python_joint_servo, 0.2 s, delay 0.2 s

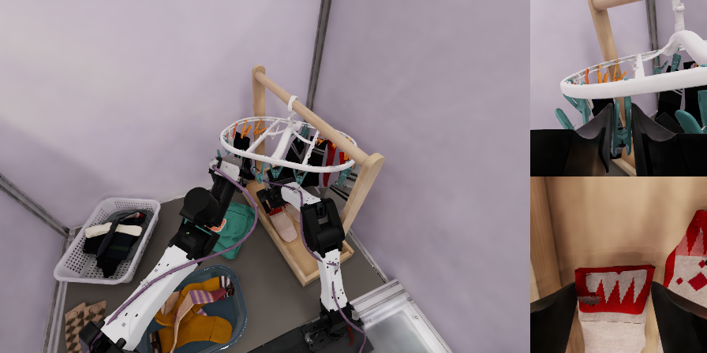R joints -1 123 96 -34 -3 -9, 498 -312 41, 47 5 -88, 14 -99 2, 71. L joints -52 115 117 17 -9 16, 410 -155 468, 70 -64 32, -61 -77 -20, 17. Camera -59 -41 916, 63 -26 -73, -38 -92 0
right.servo_j([-0.012, 2.144, 1.674, -0.591, -0.054, -0.156])
right.gripper.move(0.071)
left.servo_j([-0.916, 2.005, 2.050, 0.295, -0.159, 0.275])
left.gripper.move(0.017)

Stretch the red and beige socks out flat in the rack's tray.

right.servo_j([-0.042, 2.019, 1.291, 0.115, -0.145, -0.120])
right.gripper.move(0.066)
left.gripper.move(0.012)
